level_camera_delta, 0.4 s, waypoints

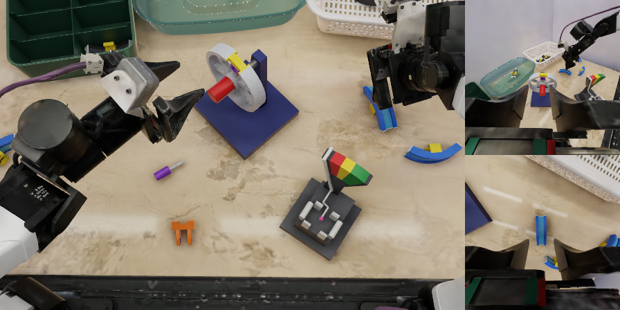R 275 763 390, -15 85 50, 95 -1 30, 60. L -71 576 312, 73 0 68, 68 8 -73, 48. Camera 848, -1 94 33, 100 1 0

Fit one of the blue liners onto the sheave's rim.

R500500500500500500501 L510597507502501496501
